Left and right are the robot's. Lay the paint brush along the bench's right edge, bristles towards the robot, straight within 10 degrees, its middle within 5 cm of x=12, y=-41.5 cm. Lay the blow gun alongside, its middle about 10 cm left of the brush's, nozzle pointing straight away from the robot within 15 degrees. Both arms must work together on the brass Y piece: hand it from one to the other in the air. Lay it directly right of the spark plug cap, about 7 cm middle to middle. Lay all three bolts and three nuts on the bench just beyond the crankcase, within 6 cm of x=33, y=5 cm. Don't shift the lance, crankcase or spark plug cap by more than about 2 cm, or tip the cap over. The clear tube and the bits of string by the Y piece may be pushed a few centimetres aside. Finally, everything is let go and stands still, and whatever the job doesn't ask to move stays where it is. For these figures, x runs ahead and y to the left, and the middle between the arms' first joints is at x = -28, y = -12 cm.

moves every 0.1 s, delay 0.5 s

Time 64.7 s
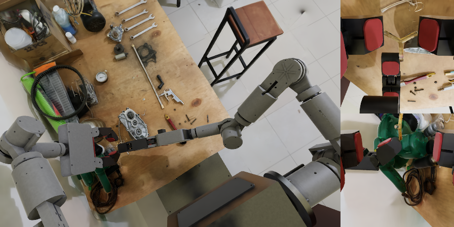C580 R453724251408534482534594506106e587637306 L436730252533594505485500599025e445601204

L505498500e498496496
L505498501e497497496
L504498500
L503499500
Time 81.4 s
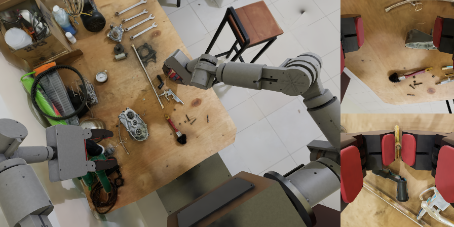C580 R499759353471592525570539440002e580619294 L432720250533594506485499599106e442597200

R500499500500500500515
R500499500500500500519
R501499499500500500507
R501498499500500500506
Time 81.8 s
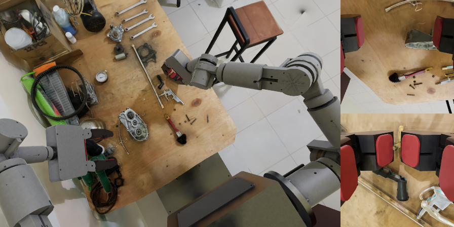C580 R499759353471592525570538440007e580619294 L432720250533594506485499599106e442597200

R502499498
R504499497500500500505
R506499496500500500512
R506499495
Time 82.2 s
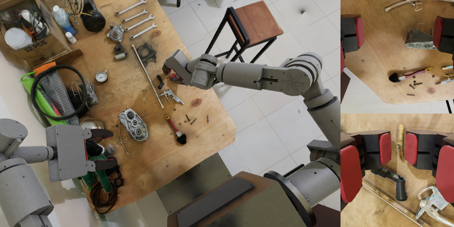C580 R499759353471592525571538440030e580619294 L432720250533594506485499599106e442597200

R506499495
R505499496
R505497496500500500509
R505495495500500500512
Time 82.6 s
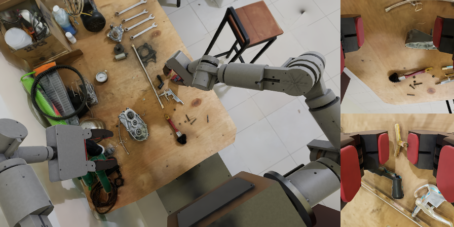C580 R501759351471592525571538440035e580617293 L432720250533594506485499599106e442597200

R505487496500500500537
R504480497500500500535
R503472499500500500540
R502466499500500500536
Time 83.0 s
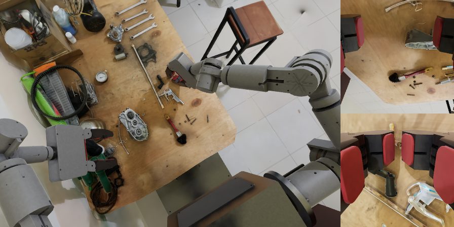C580 R503758349471593525571538441037e582613292 L432720250533594506485499599106e442597200

R501467499500500500511
R500469500
R500483501
R500495501
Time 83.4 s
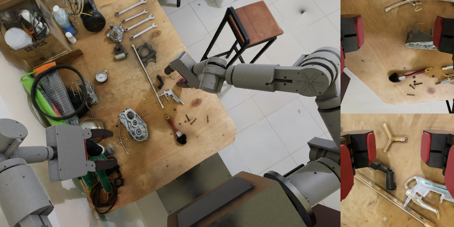C580 R505751347471593524571538440096e584608291 L432720250533594506485499599106e442597200

hold
hold
hold
R495504468500488495500e495498494
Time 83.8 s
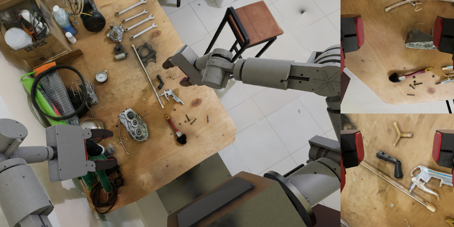C580 R505738348471592525570538440106e588602289 L432720250533594506485499599106e442597200

R490509403501461484500e486496485
R493507365503442478500e481496479
R500501398503452484500e485497483
R502499460502479493500e493499492
R501499496501497499500
hold
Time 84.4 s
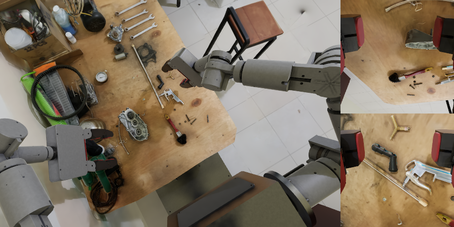C580 R504741329476595518587530461106e586601287 L432720250533594506485499599106e442597200

hold
hold
hold
R501504485501491496500e494504498
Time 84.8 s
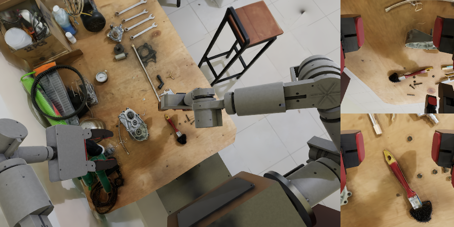C580 R504741302484598512599516502106e582601282 L432720250533594506485499599106e442597200

R502510455503471490500e483513495
R501511439505458488500e477519493
R500506452504466491500e481516494
R500502480502485496500e491508497
R501501497
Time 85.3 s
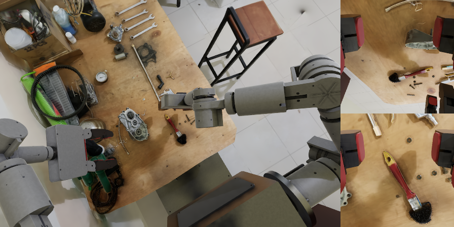C580 R504741301485598513599514507106e580602281 L432720250533594506485499599106e442597200

hold
hold
hold
R502506496e499503501
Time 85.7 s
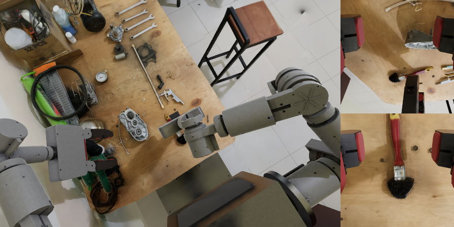C580 R504745281492599512587501550106e574607280 L432720250533594506485499599106e442597200

R508519487500502500500e497508504
R513528478e496511505
R510522480e496509504
R504509491e498504502
R500502499
hold
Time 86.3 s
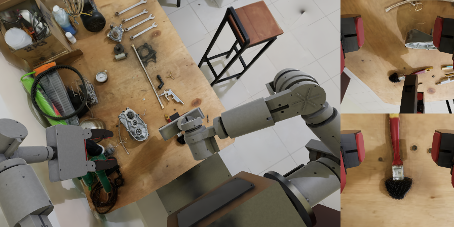C580 R506748280493599513587500549106e573608280 L432720250533594506485499599106e442597200

hold
hold
hold
R501502498500500500460
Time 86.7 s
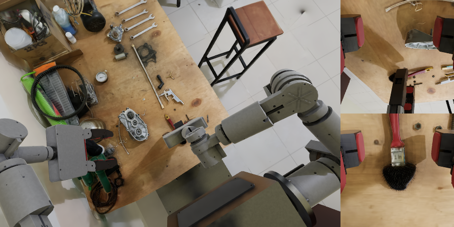C580 R509754274493599512588500548106e573611282 L432720250533594506485499599106e442597200

R501505497500500500460
R501507498500500500481
R501508498500500500487
R501507498500500500513
R501507499e499509507
R500506499e500510508
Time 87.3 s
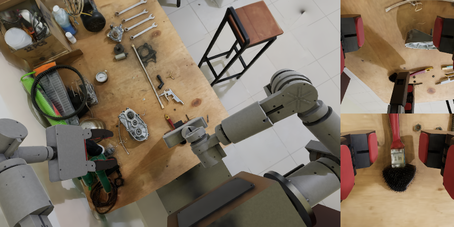C580 R509755274493599513588500548057e572611281 L432720250533594506485499599106e442597200

R500505498499500500505
R500503500500500500507
R500503501
R500502500500500500460
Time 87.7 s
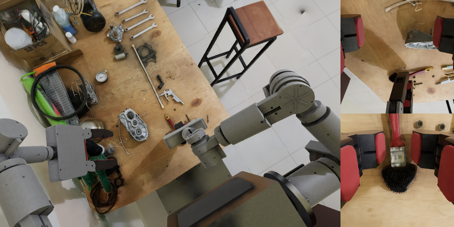C580 R509758273493599513588500548039e571613282 L432720250533594506485499599106e442597200

R500501499500500500460
R500500500500500500487e501506505
Re501506507
R500501500
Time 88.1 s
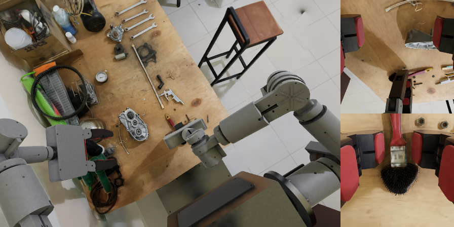C580 R509760273493599512588500548047e571615283 L432720250533594506485499599106e442597200

R500502500
hold
R500501500
hold
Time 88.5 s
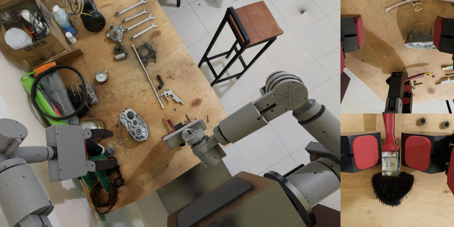C580 R509760273493599512588500548002e571616284 L432720250533594506485499599106e442597200

hold
R500496500
R500492500e503501505
R500487500e504498504
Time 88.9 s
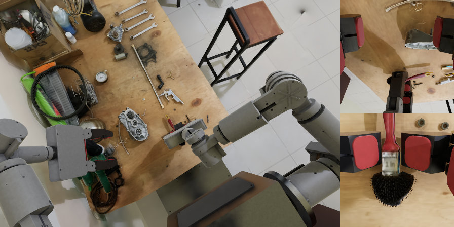C580 R509761273493599513588500548002e571616285 L432720250533594506485499599106e442597200

R500482501
R500475501
R500469501
R500472501
R500476501e506482491
R500487500e503487492
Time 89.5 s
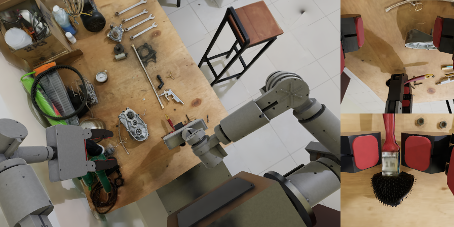C580 R509756273493599512588500548002e573615285 L432720250533594506485499599106e442597200

R500496500
hold
hold
hold
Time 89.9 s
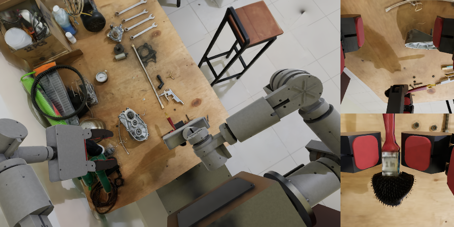C580 R509744273493599512588500548002e575610284 L432720250533594506485499599106e442597200

R504502510e504499504
R516506534502498500498e515493510
R534511561504497499498e529486516
R553514576503496498498e541482520
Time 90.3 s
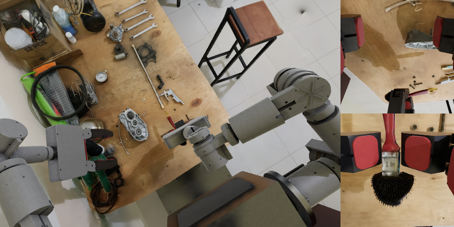C580 R509743273493599513588500548002e578606284 L432720250533594506485499599106e442597200

R568515576501497499498e551480521
R573515562499499500498e555482518
R570513544497500501498e552486514
R556510526497501502498e544490509
R533506512498502502498e528495505
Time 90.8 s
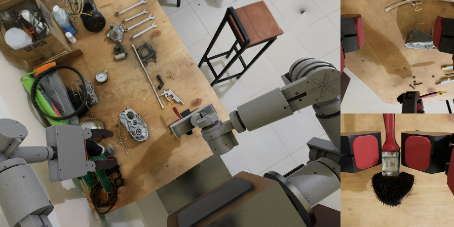C580 R523747295494599516585497553002e588602288 L432720250533594506485499599106e442597200

R511502503e511498502
hold
hold
hold
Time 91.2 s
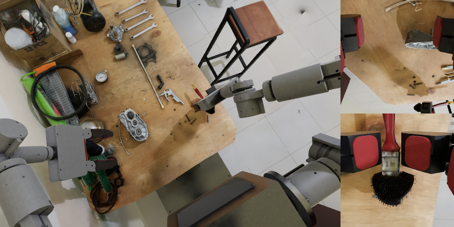C580 R553753316493599513585499553002e606596294 L432720250533594506485499599106e442597200

hold
R500506500
R500512500
R501508500
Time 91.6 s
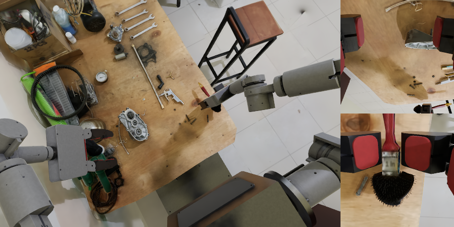C580 R556754316493599512585500552002e611595295 L432720250533594506485499599106e442597200

R501507500
R500509500
R500507500
R499505500
R499502500500500500540
R500500499500500500540
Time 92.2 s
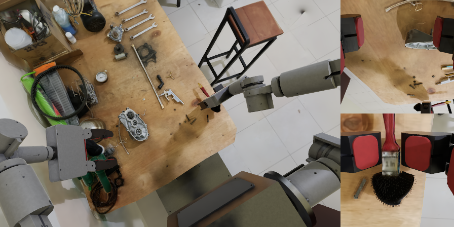C580 R555757317492599512585500552002e609596296 L432720250533594506485499599106e442597200

R501498499500499500527
R500495500
R500491500500500500508
R500488500500500500505
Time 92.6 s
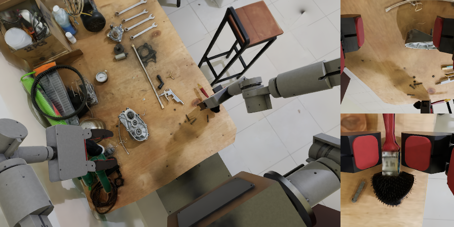C580 R555760316492599512585500553017e608597296 L432720250533594506485499599106e442597200

R500482500500500500540
R500477500500500500540
R500465500500500500534
R501457500500500500521
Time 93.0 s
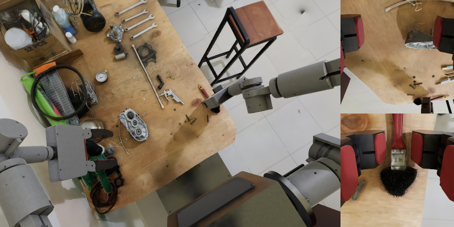C580 R555758316492599512585500553047e609596296 L432720250533594506485499599106e442597200

R500474500500501500505
R500493500
hold
hold
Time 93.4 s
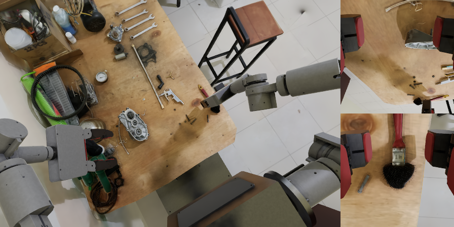C580 R555747316492599512585500553101e614593295 L432720250533594506485499599106e442597200

hold
hold
R512492512502501499500e507496497
R542470542509506495500e520485485
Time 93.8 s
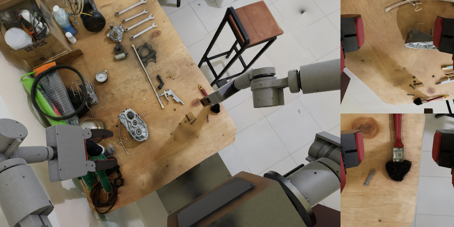C580 R555740317492599513585500553106e620590292 L432720250533594506485499599106e442597200

R573444566515513491500e533475471
R590429568517517491500e540474463
R586432552515516493500e539479463
R557454528509511495500e526488475
R522481509503505498500e509496491
R504496502
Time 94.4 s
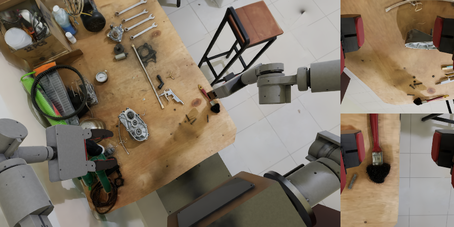C580 R572728332501597524589488544106e626585287 L432720250533594506485499599106e442597200

R500500500
hold
hold
L505502503500500499500e499502502
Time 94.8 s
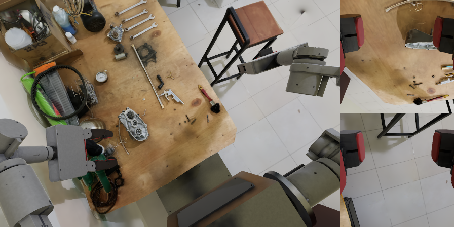C580 R597708347514592537594475526106e637579277 L432720250533594506485499599106e442597200

L520506511501497495500e500504503
L542510520501494491500e500506505
L561513528501491486500e501508507
L577512533501487482500e501511509
L588509537499483479500e503512509
L595504539497480476500e502514510
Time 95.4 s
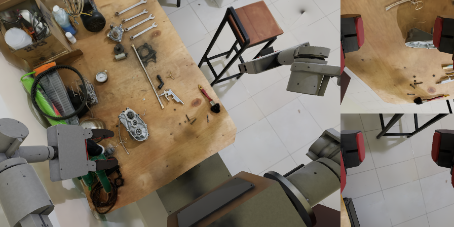C580 R597708347514592537594476525106e638579276 L435721252536593507483499599106e442598201

L597499538494478474500e502516511
L593494536490475473500e502517511
L586491534486473472500e502518511
L576491531482473472500e502519511
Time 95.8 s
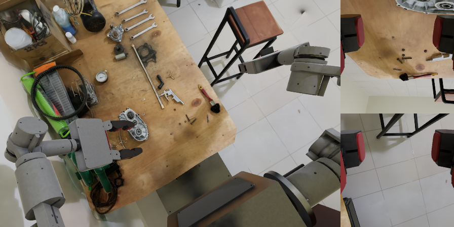C580 R597708347514592537594476525106e638579276 L467726266556581516465505594106e442602204

L564494528479473473500e502519510
L552497523478474475500e502517508
L541502518477475477500e502516507
L532507512477478480500e502514506
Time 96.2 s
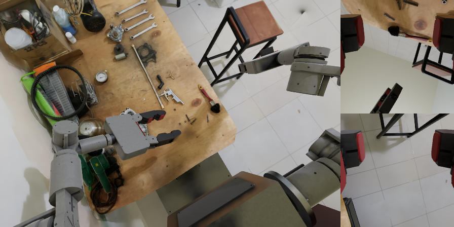C580 R597708347514592537594476525106e638579276 L507725282576557532442536573106e443609208

L524511507478481483500e502512505
L517512503482485487500e502510504
L512510501487490491500e501507503
L506506500492494495500e501504501
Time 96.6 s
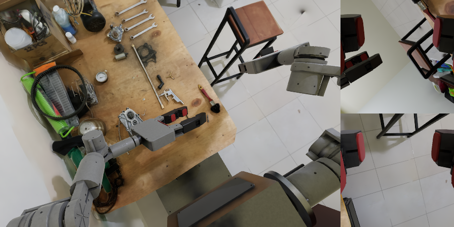C580 R597708347514592537594476525106e638579276 L530723292579540547443576531106e444616212

L502502500497498498500e500501500
hold
hold
hold
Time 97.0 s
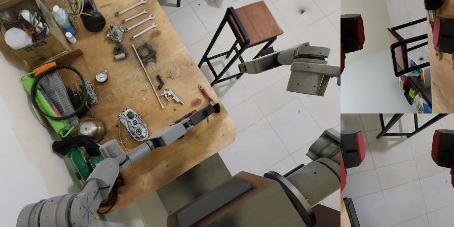C580 R597708347514592537594476525106e638579276 L539728293575538554457590497106e445621214

hold
L503499499498498497500e500503501
L512497496493495489500e499512504
L520493494487491479500e498525508
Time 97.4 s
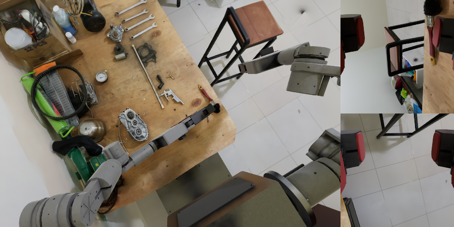C580 R597708347514592537594476525106e638579276 L539729293575538554459591493106e445623215

L522490495481486471500e498536510
L517490499477482464500e498546510
L504494504475478460500e500555508
L489503507473474459500e503560504
L473517508473472460500e506562500
L459531504474470463500e508562495
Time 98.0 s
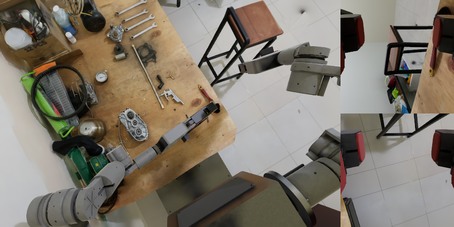C580 R597708347514592537594476525106e638579276 L546726291577526559488595472106e444633217

L451543494475470468500e510558490
L448549484478471473500e512553487
L450549477482473478500e513547485
L458544472485478484500e512538485
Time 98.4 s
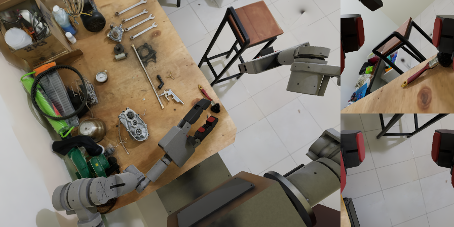C580 R597708347514592537594476525106e638579276 L543725294561509579557565449106e445655218

L469534474489484490500e509526488
L482520484494491495500e506515493
L494507494498497498500e502506497
hold
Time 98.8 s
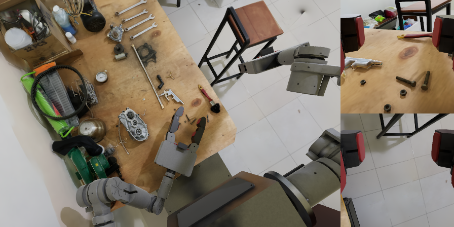C580 R597708347514592537594476525106e638579276 L521745289529518594593518468106e450677214

hold
hold
hold
L499501500500500500460
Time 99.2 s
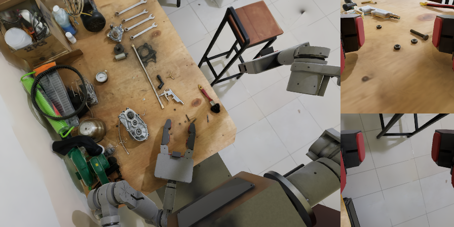C580 R597708347514592537594476525106e638579276 L513755281516526595598506482106e453686211

L500502500500500500460
L500502500500500500480e486512493
L499502500500500500485e481515490
L499503500500500500512
L499503500
L499503500e488510492
